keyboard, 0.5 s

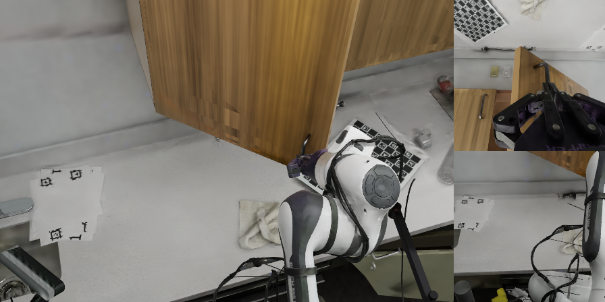R 169 928 754, -23 67 71, -95 1 -32, 9. Camera 1514, 0 77 64, 100 0 0

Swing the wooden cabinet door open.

> a22 s29 q1 z11
